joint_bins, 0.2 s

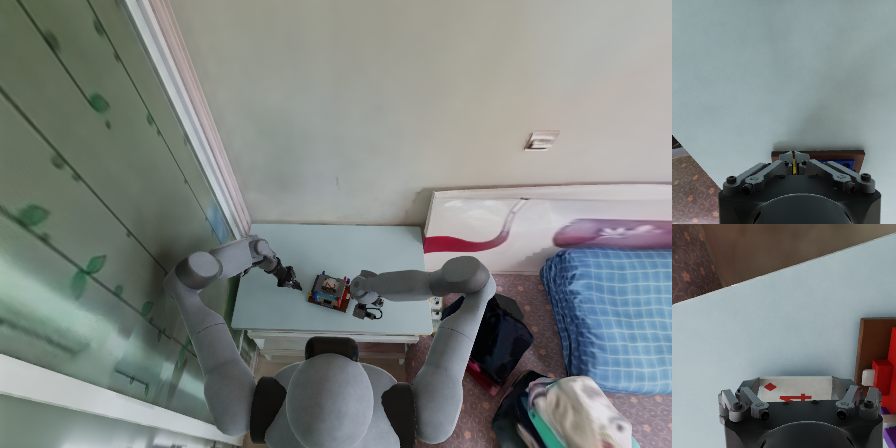R joints 34 66 -100 101 -15 -11 -56, 458 -109 22, 25 -7 -97, 27 96 0, 81. L joints -37 -56 117 -67 120 21 -51, 494 163 42, -14 -52 -84, 97 -26 0, 4. Camera -103 -24 1396, 56 3 -83, 3 -100 -2

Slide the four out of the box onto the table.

126 129 127 126 127 128 129 194 128 128 128 128 128 128 128 8
